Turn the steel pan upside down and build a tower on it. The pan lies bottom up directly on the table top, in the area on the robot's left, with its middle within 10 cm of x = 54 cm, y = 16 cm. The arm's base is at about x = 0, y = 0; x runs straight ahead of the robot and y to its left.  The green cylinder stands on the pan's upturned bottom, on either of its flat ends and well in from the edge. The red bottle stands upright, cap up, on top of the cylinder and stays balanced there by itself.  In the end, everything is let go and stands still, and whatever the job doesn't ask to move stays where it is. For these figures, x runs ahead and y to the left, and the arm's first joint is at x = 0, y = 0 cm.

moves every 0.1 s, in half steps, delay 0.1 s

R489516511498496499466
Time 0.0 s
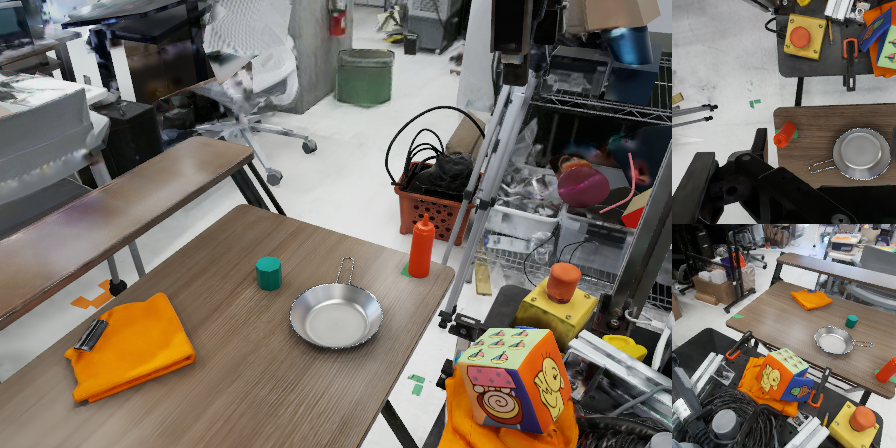C534 R545541380517598513445520419088e616456286

R479532522496492500466
R462560539485474501468
R448584553474454501478
R438596562464438504487
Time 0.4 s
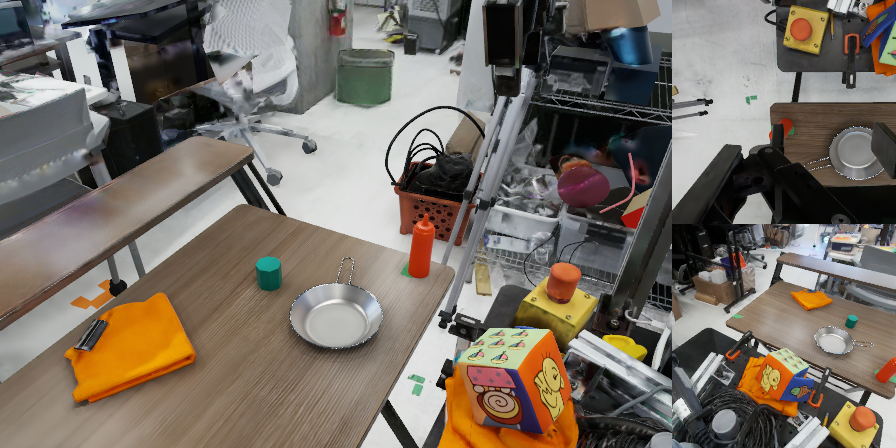C534 R543546383516598512451518414062e612455290

R432596568459428506500
R430592574458420510500
R427590575459418512500
R426590577462416516500
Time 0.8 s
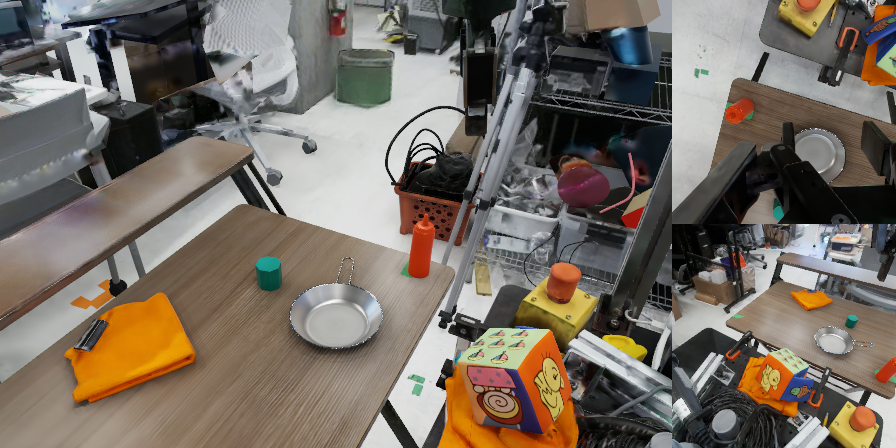C534 R535561390510599497485498401053e600453305

R426590577463416518500
R426592577466414523500
R428592580467416526500
R428594578467416530500
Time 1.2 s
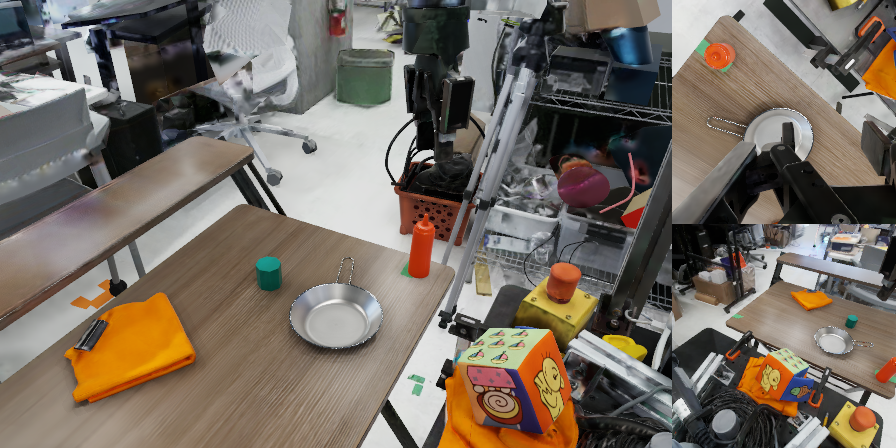C534 R526574398504598481528481406053e582456320

R433592575467416532500
R432592573467416537500
R431592570468418541500
R428594567468420546500
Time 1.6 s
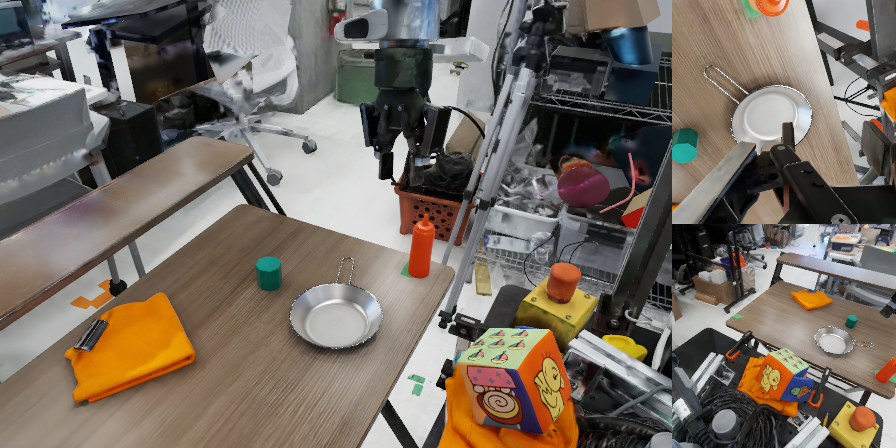C534 R517589407499595467567477430053e567467336

R428596567468422550500
R428598563470428551500
R428600561473434550500
R434596550479450539500
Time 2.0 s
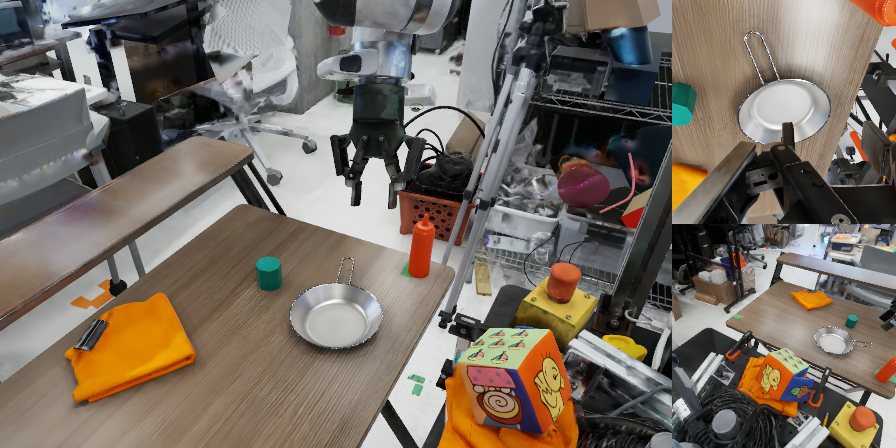C534 R509604414494588453592487463053e560483352

R440592542484466530500
R454572526490480520500
R465550513493488514500
R476522508495494509500e508538524
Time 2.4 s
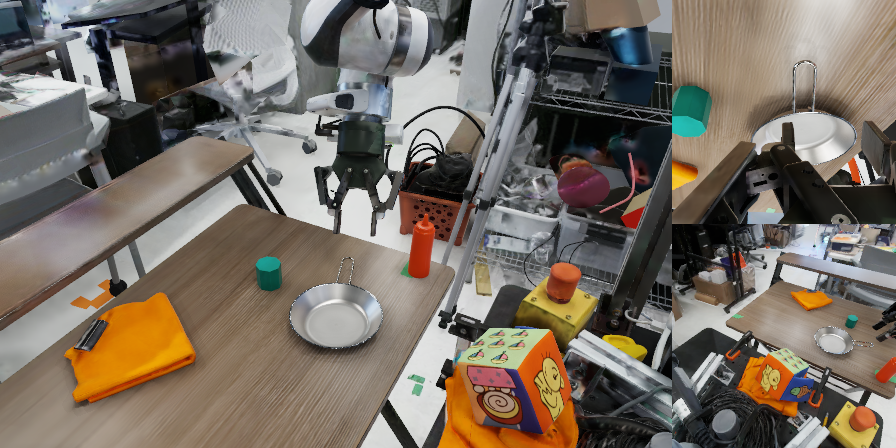C534 R503619418492584447598497480053e557499363

R483500506495496507500e511520517
R489488511497498507500
R496486511
R499488508
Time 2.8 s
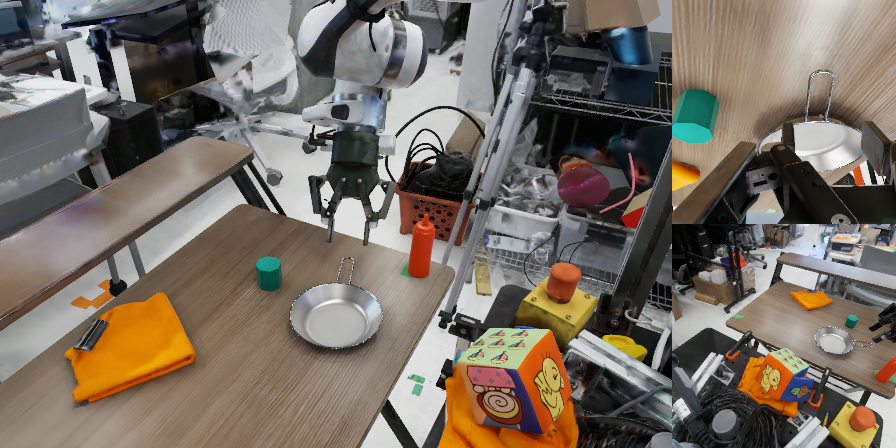C534 R501621418490583445598499481053e557502365

R498490506
R499492504
R499496502
hold
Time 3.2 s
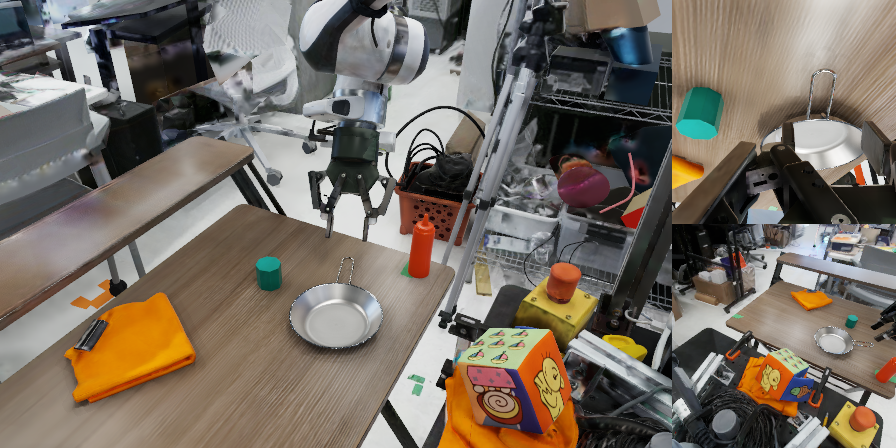C534 R501620419489583445598501481053e558503366

hold
hold
hold
hold
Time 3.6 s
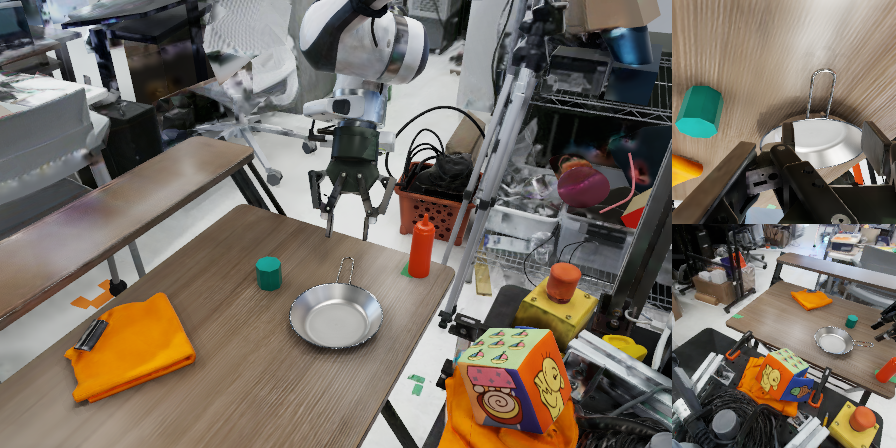C534 R501620419489583445598501482053e558503366

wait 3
R499512491
R496526482
R495544474501498498500
R494560470
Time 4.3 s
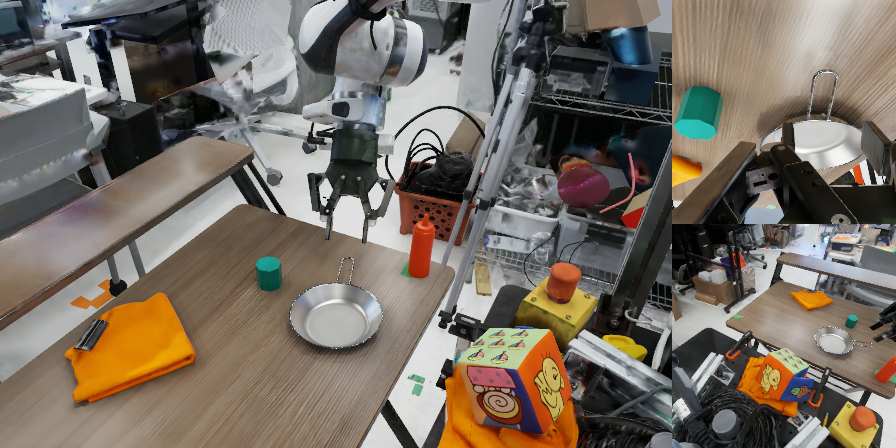C534 R500621418490582444598501483053e558504366

R495566473e500514506
R496568475e504514508
R497556480
R499542485
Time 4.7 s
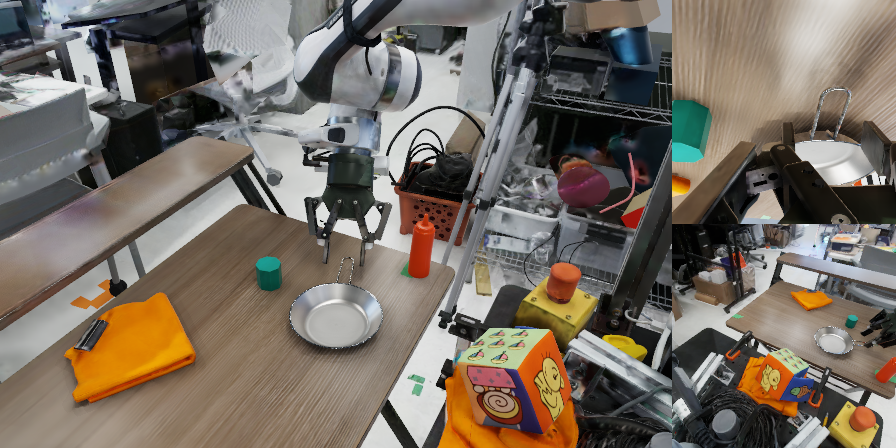C534 R499630414491582443599500485053e557507367

R501524492
R501512496
R501506498
hold
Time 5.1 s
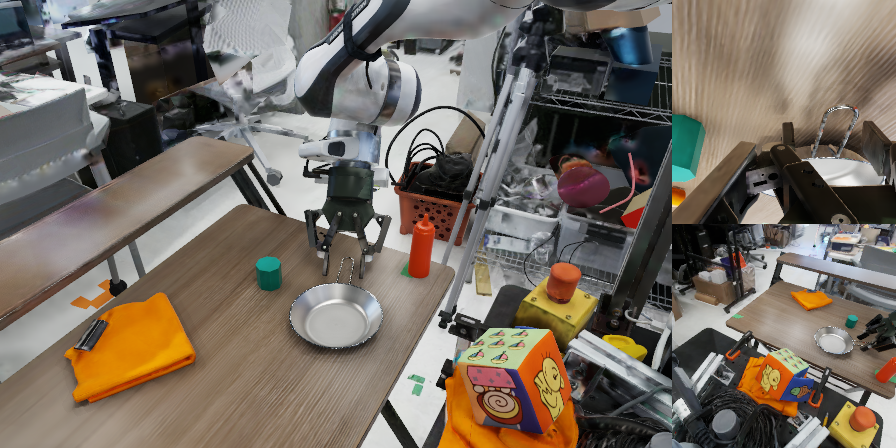C534 R499634413491582443599500485053e557509368

R501502496
R502498494
R504494495
R503492497
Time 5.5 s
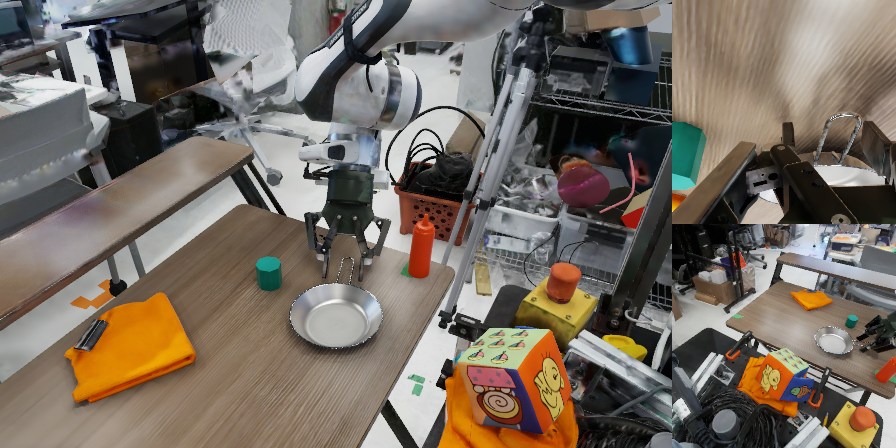C534 R499635413490583445599500484053e557509368

R503492499
R503494499
hold
hold
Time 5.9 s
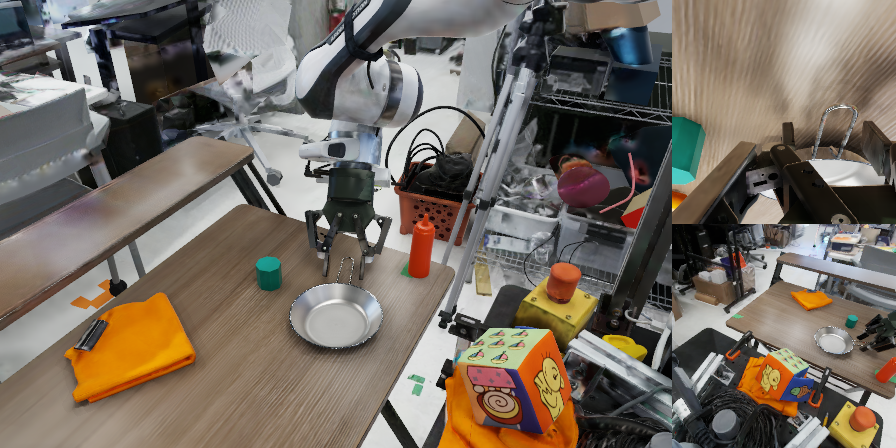C534 R499634413491583445599500483053e558507368

hold
hold
hold
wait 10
R497502501500500500460
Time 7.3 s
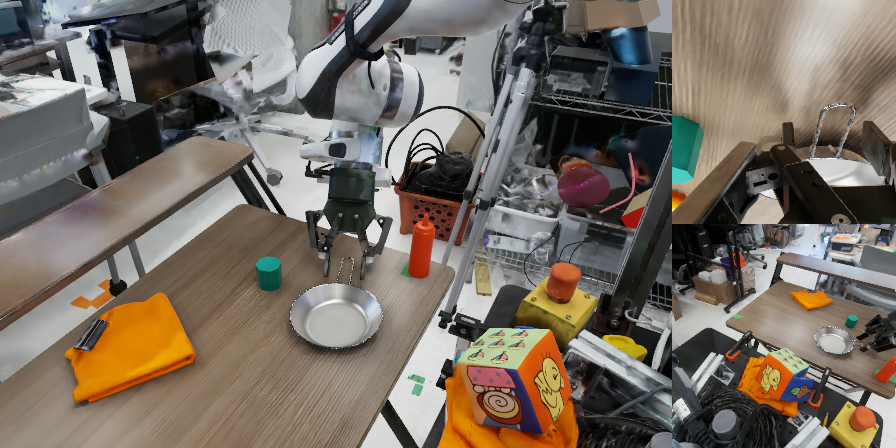C534 R500634412491583445599500483053e558507367

R497502501500500500460
R497502501500500500460
R497502501500500500460
R497502501500500500468
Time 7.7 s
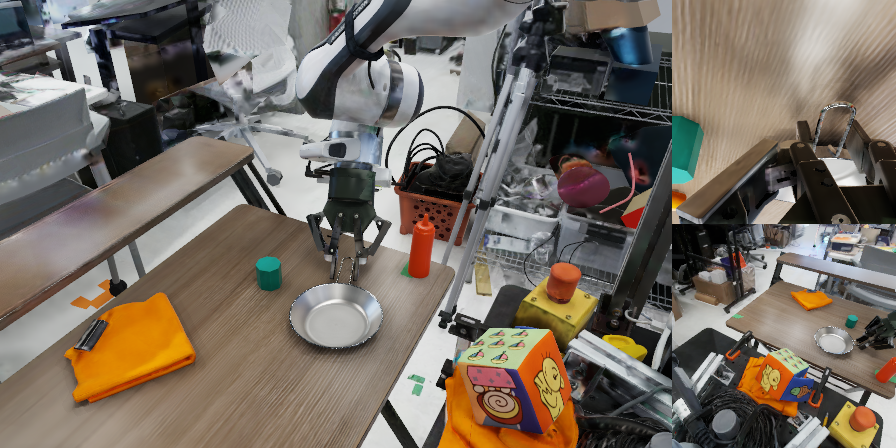C534 R500634412491583445599500483028e558507367

R497502501500500500477
R497502501500500500477
R497502501500500500477
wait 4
R498480499
R498456499
R492416486494512493490
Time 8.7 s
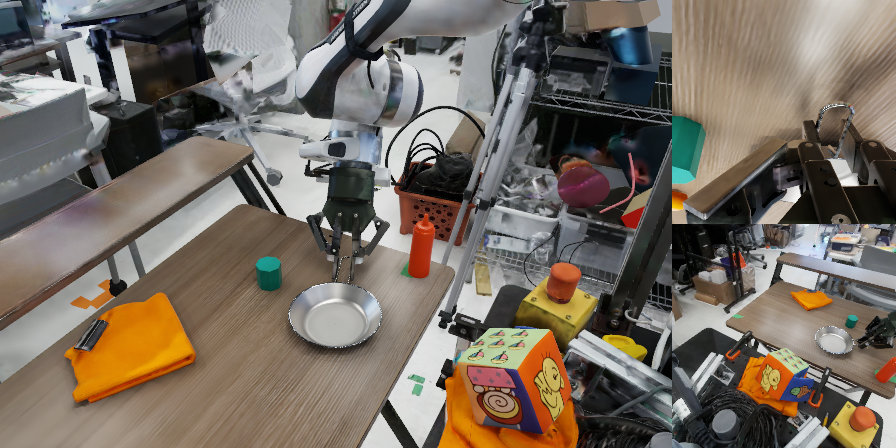C534 R499634413490583445599500483023e558507367

R490378471488524487490
R486368452476546474490
R482374440468562467490e519432477
R484396430462572458490e516448480
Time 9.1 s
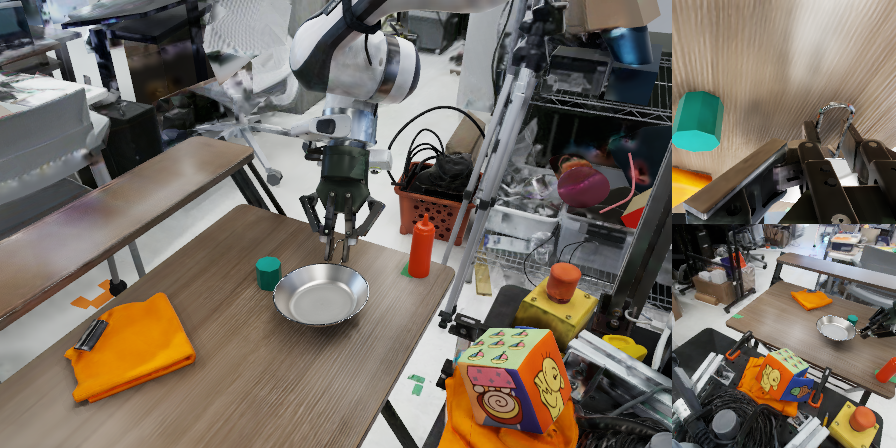C534 R496622412489581442595491470023e558503366

R485418426458576452490
R483432421455576449490
R481438420452576446490
R479440420451574443490
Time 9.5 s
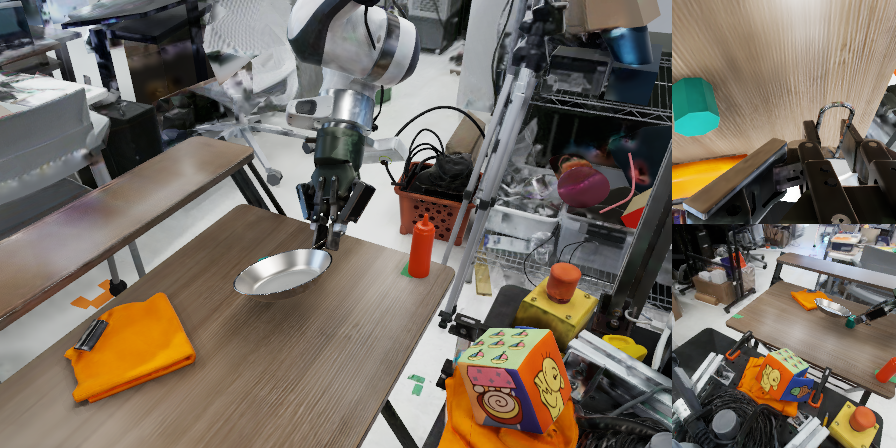C534 R492613404484572433572462442023e559500365

R479442420451570441490
R478444421450566439490
R478446421449564436490
R478448421448562434490
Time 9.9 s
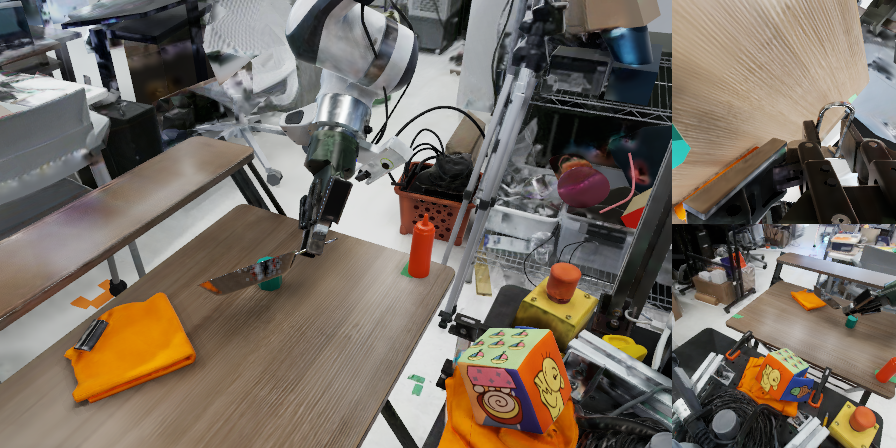C534 R487608394478561423533431436023e558500364

R478450421446560433490
R478452421447556431490
R478454421445552430490
R477456423444548428490
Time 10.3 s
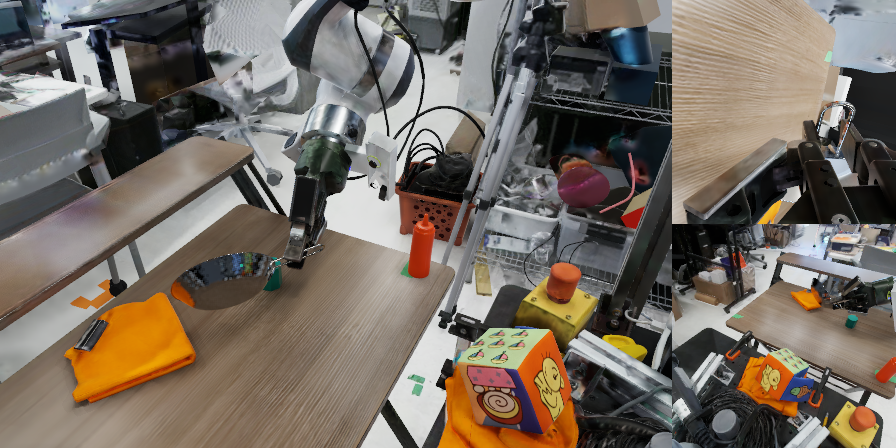C534 R482604384473548417488412453023e556500363

R477458423442546427490
R475462424441544424490
R475466424439540424490
R475468424437536423490
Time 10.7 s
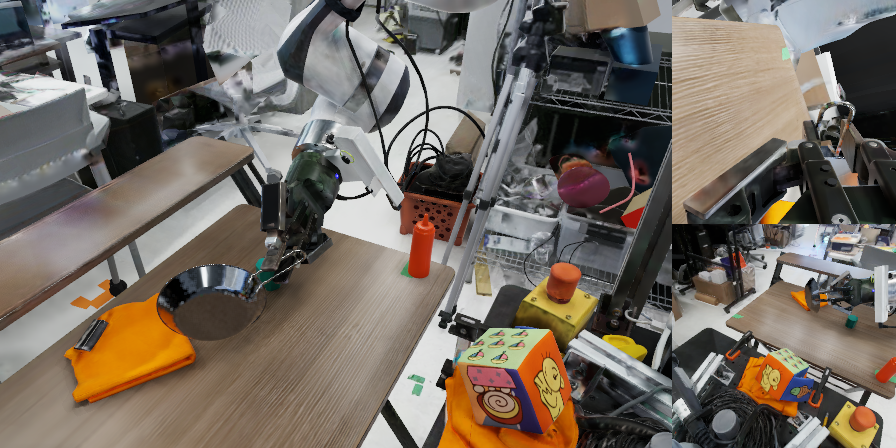C534 R476601373469535412448416485023e554500361

R476470427437534423490
R475472429435530422490
R475472429436526420490
R473474428435522422490
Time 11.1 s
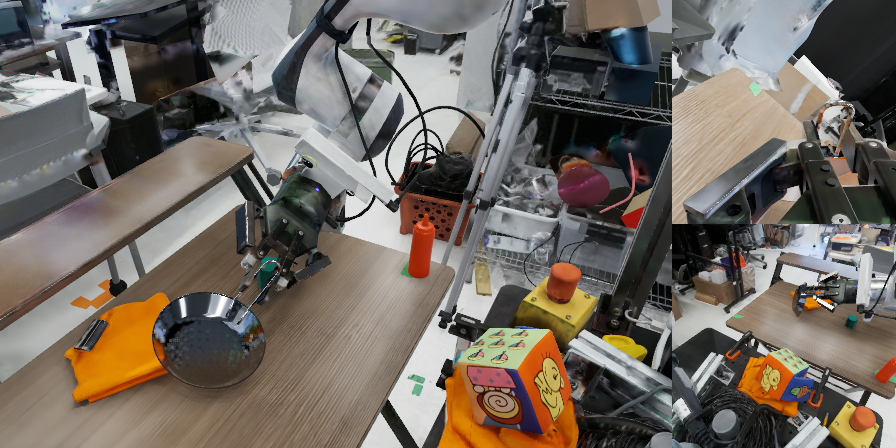C534 R471599363465521409420443517023e551502361

R472474427435520422490
R468478420442514433490
R464480414449512442490
R465488416463508461490
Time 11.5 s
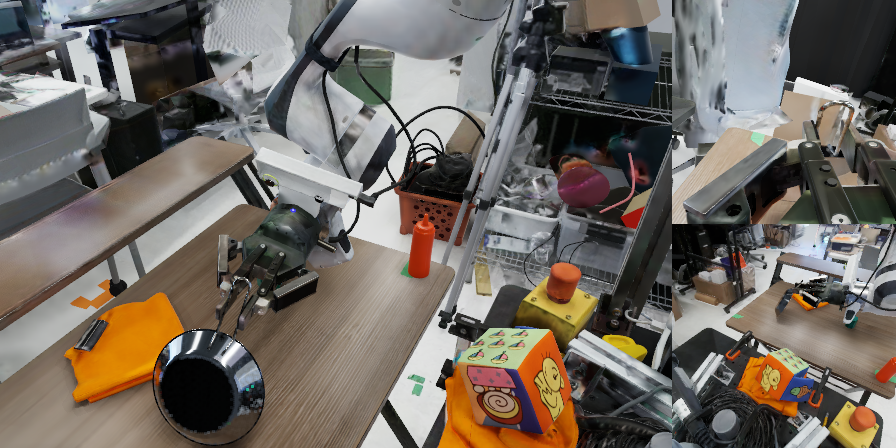C534 R466599352462508408408483536023e547505359

R466496419477506476490
R476512444488504487490
R484524464492504493490e496510500
R498530495496506494490e504520512
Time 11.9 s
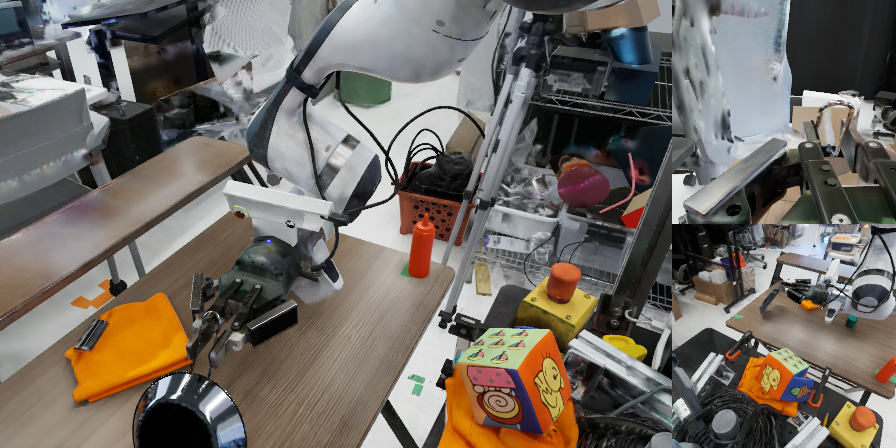C534 R461601341463503407407497537023e544507357

R508532520496506494490
R516538544500506496490
R522548555505504493490
R526560561512502492490
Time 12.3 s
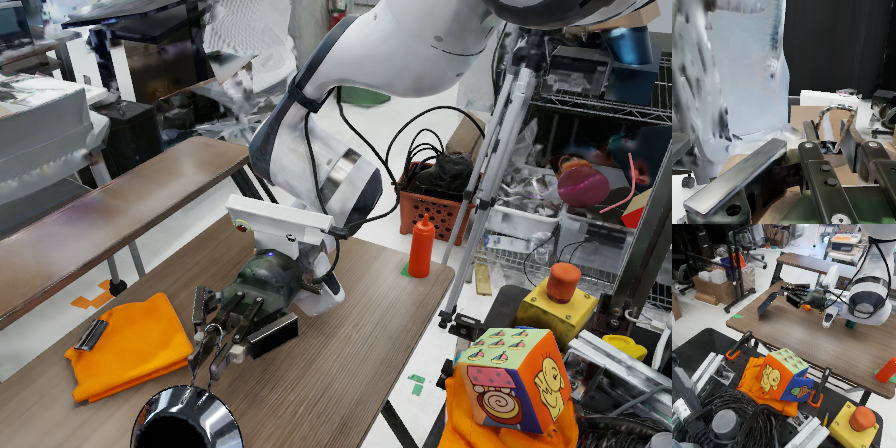C534 R461606342461502408408499539023e544510359

R529568564517500489490
R528578562522500487490
R527582559527500485490
R523586551532498482490
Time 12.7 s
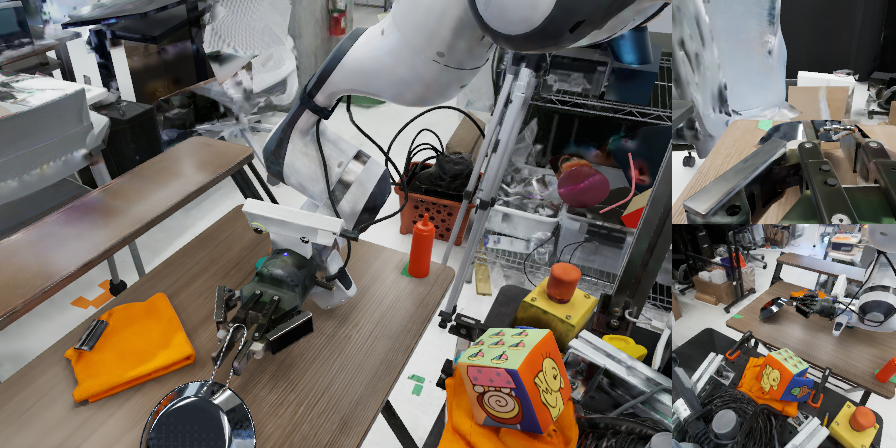C534 R465615351460510409408499540023e545515361

R523586547537498482490
R518582537539498481490
R517576530539498481490
R514560520533498485490
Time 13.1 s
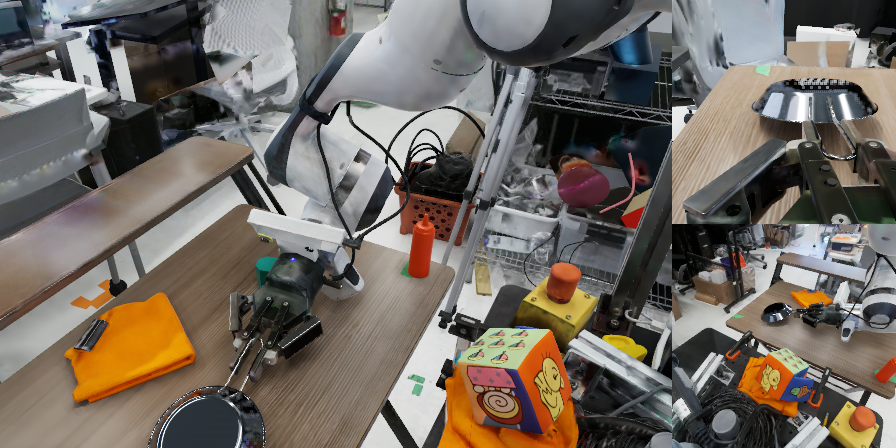C534 R467627358461527412409500541023e544516361

R514544514528498487490
R516526508521498491490
R517510506513498494490
R518500503508500496490
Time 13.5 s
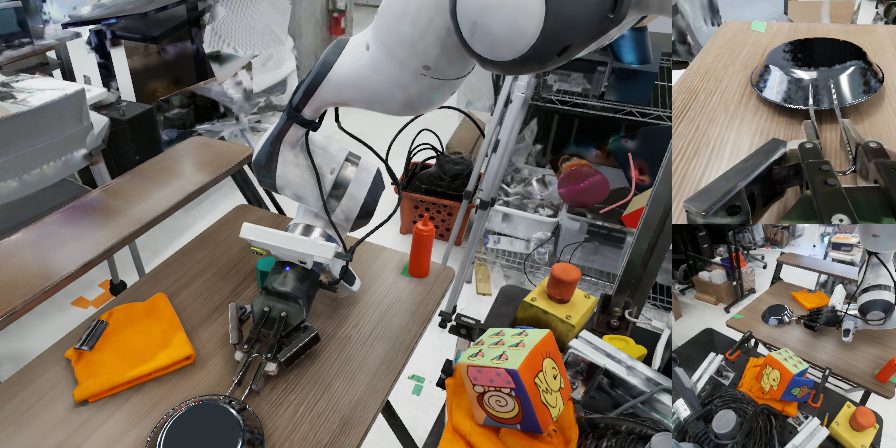C534 R467634360464539415408500540023e541516358

R518496503506500496490
R518494503505500498490
R519494501505500498490
R517492500
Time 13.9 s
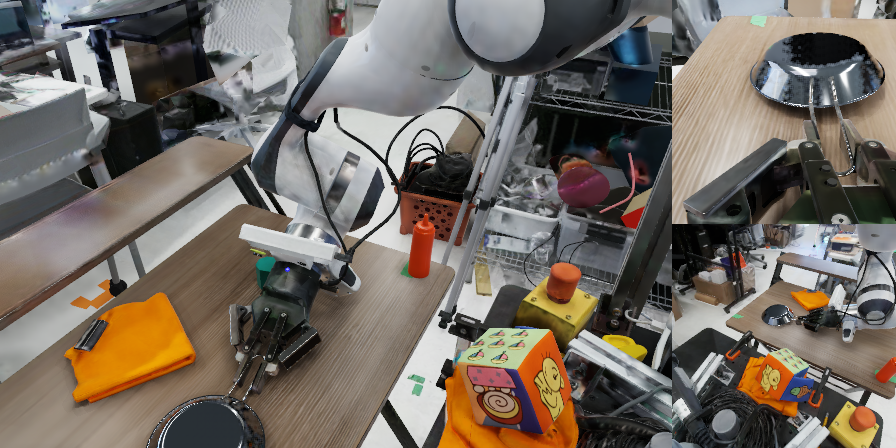C534 R467635360464540416408500540023e541516358

R514492497
R508492495
R502492494
R500494496
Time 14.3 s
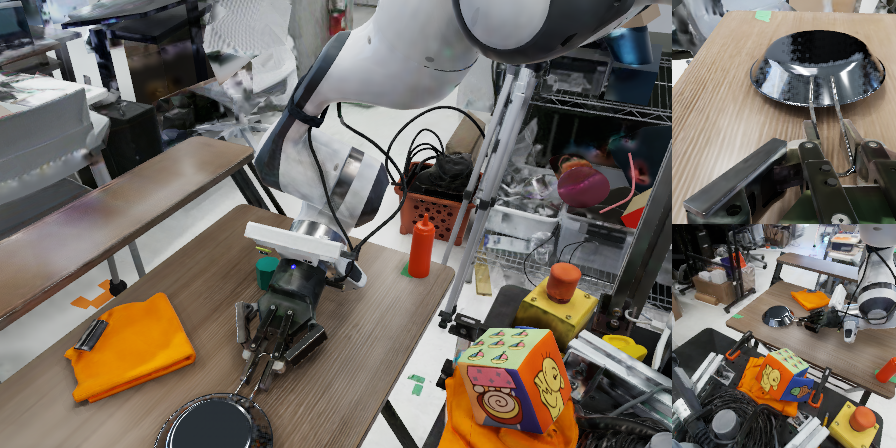C534 R470635361464543417408500540023e541513357

R497496497
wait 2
R497498501
R497498501
R497498501
R497498501
R497498501
R497498501
R497498501
R497498501
R497498501
R497498501
R497498503
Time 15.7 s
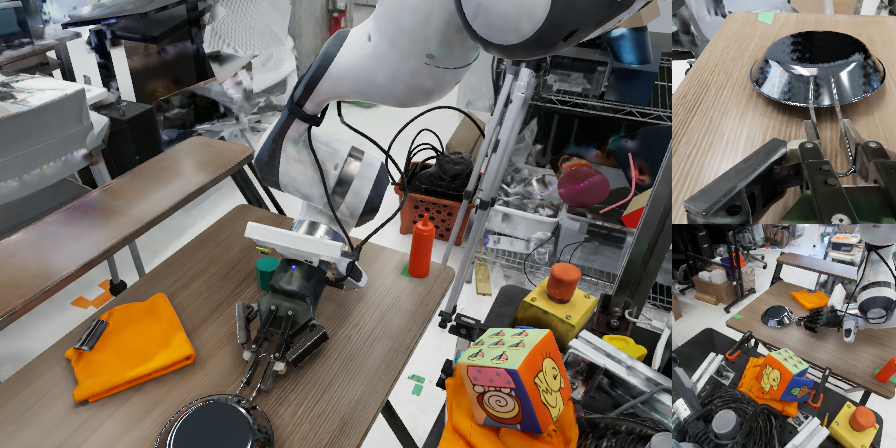C534 R470634360465543417408500539023e541513357

R495500502
R496500500
R496502500
R496502499
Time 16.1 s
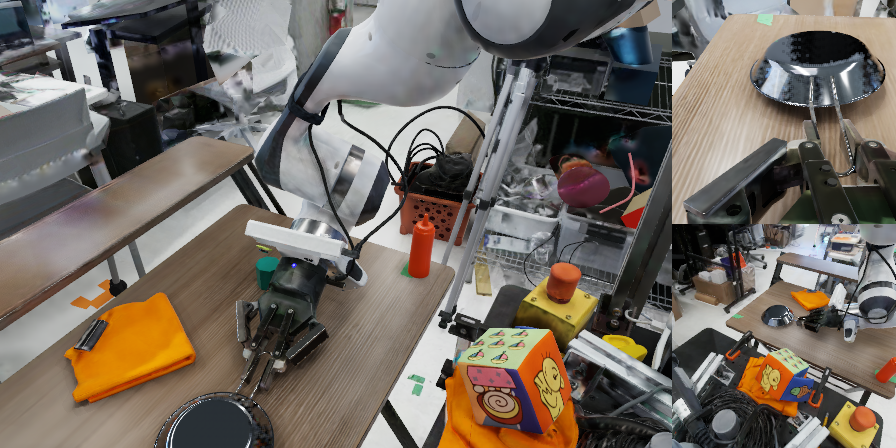C534 R470634360464542417408500539023e541513357

R498504499
hold
R500504500
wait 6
R500500500500500500540
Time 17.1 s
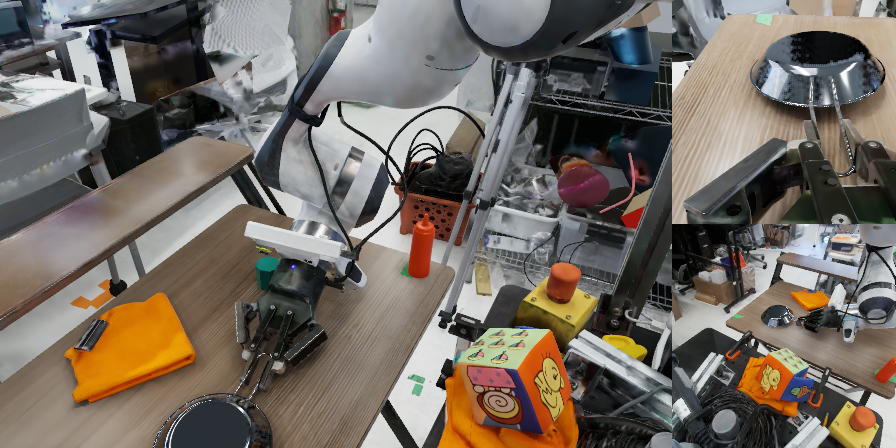C534 R469634360464542417408500540023e541513357

R500500500501500498540
R500500500501500498540
R500500500501500498539
R502500501501500498530
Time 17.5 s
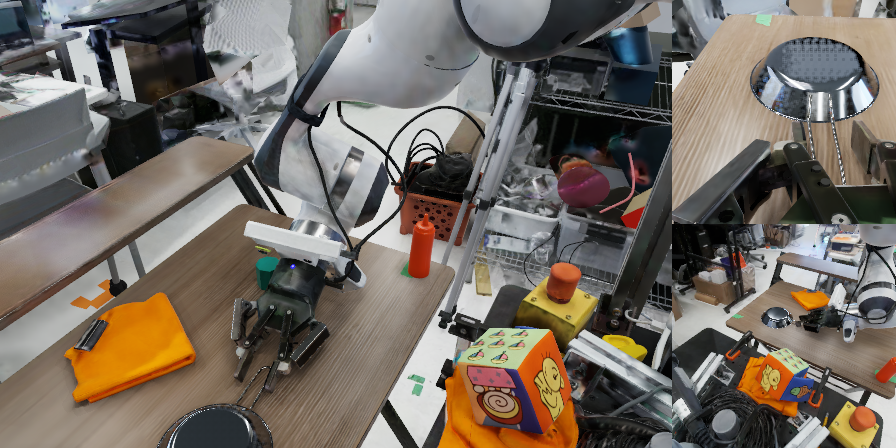C534 R469634360464542417408500540044e541513357

R502500501501500498521
R502500501501500498512
hold
hold
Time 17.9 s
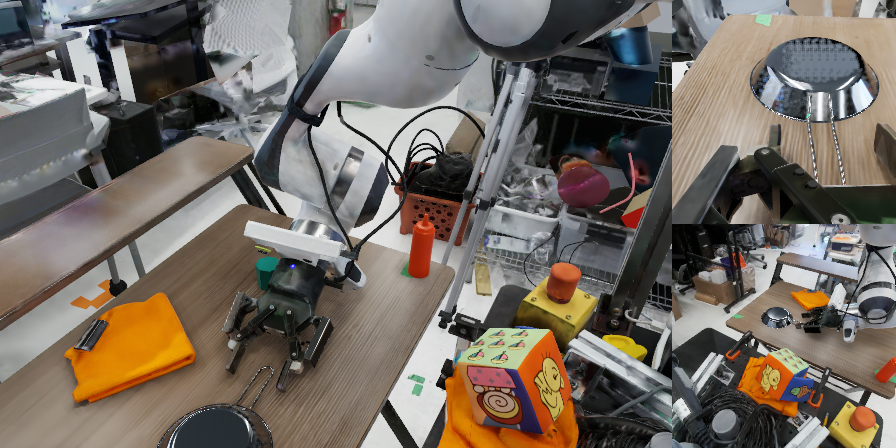C534 R469634360464542417408500540070e541513357

hold
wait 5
R500480504
R501460509
R502438541517498494500
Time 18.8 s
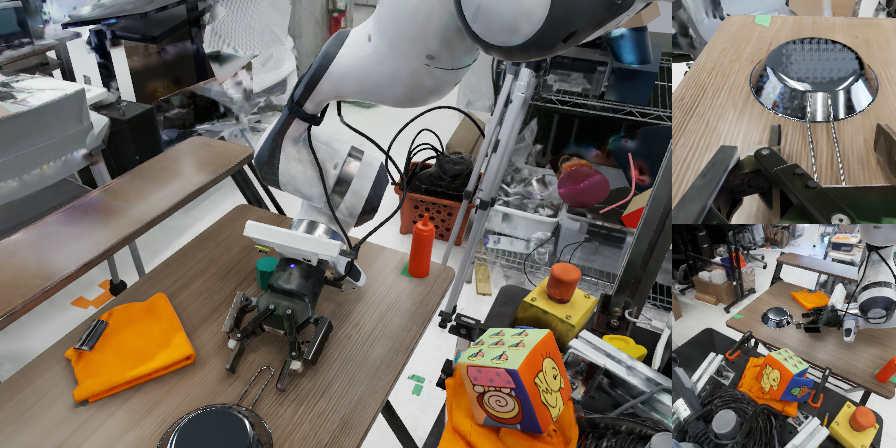C534 R469633361464542417408500540070e541512357

R504422570532496488500
R507426595556494481500
R506434605573494476500
R506448603583492471500
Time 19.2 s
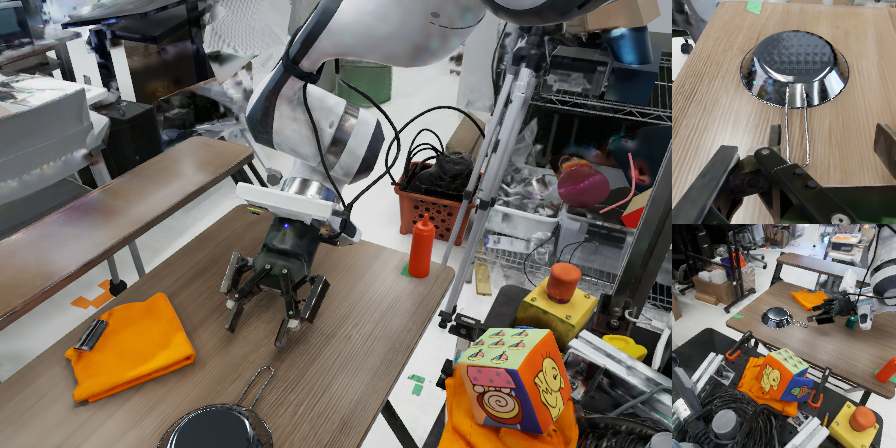C534 R468625373467557425408498539070e542504353

R509460597584492469500
R512474599585492468500
R515482602585490468500
R517492603580490468500
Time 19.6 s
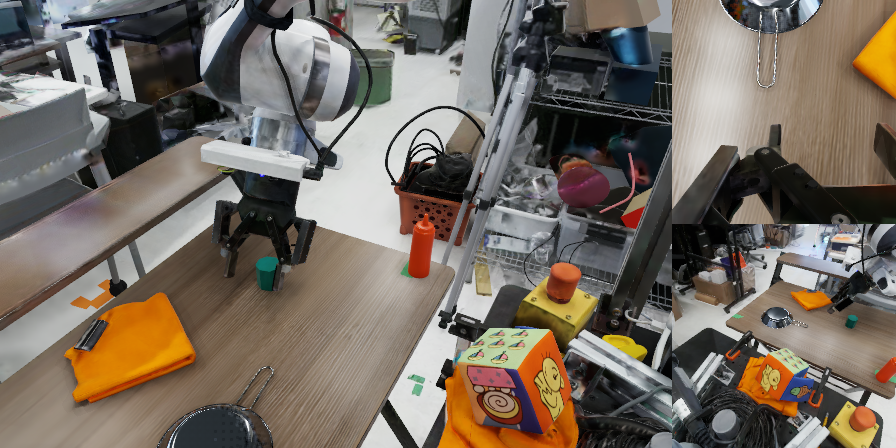C534 R467618391481588457406497534070e539492341

R517496603576490469500
R516506595558492475500
R513514590546492481500
R514528571528494489500
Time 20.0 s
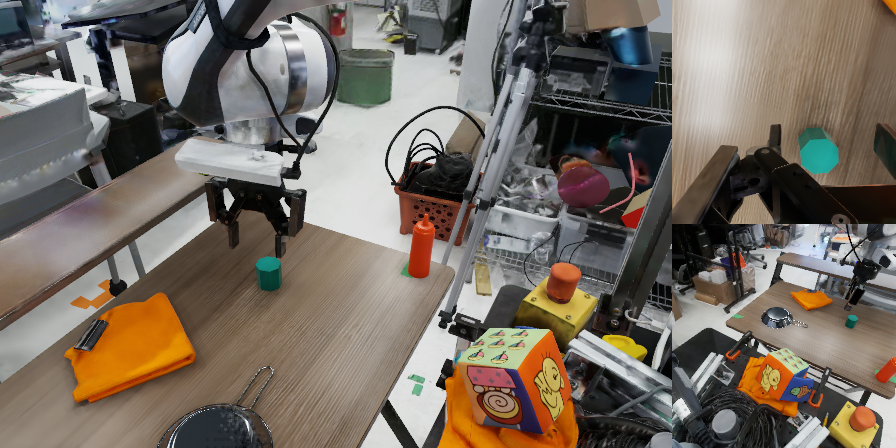C534 R468615406496599491405499530070e535490331

R511540557515496493500e484538520
R505536538508496496500
R499526525503496497500
R493518512
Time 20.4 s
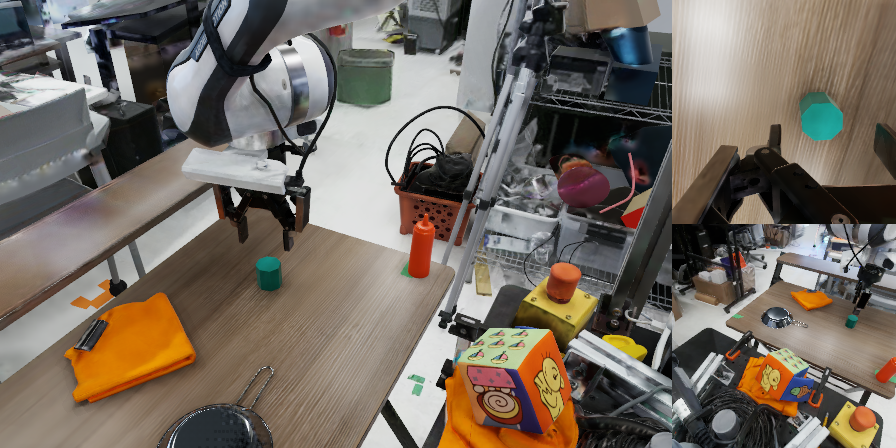C534 R470618413500600499404500530070e533493331

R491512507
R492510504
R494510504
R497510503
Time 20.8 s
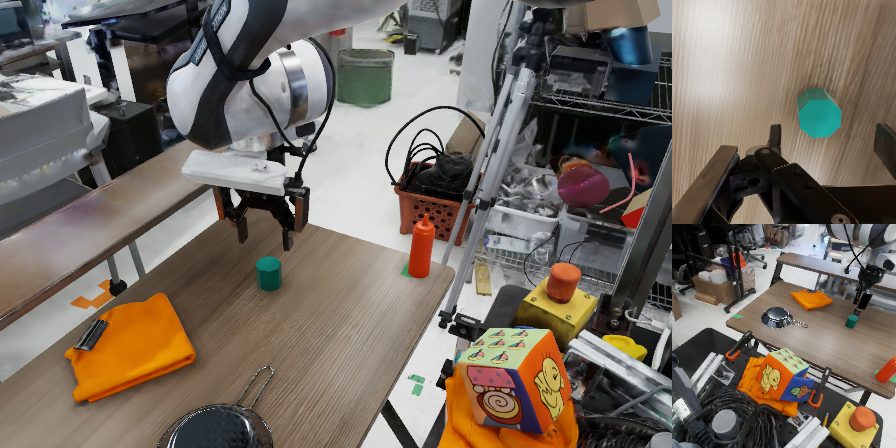C534 R469619414500600500404500529070e532494332

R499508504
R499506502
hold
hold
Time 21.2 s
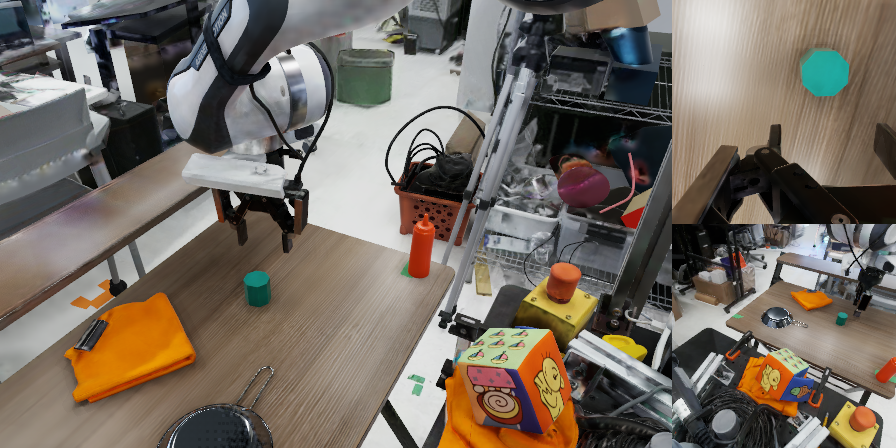C534 R469620414500600500404500528070e532495333

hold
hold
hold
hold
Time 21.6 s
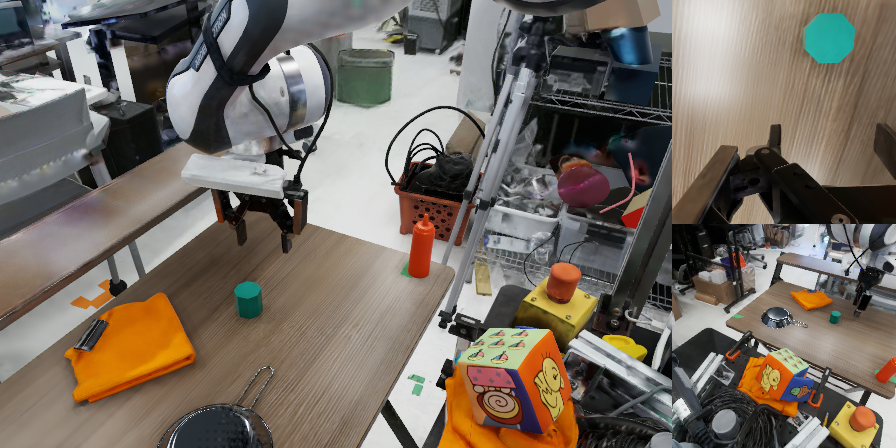C534 R469620414500600500404500528070e532495333

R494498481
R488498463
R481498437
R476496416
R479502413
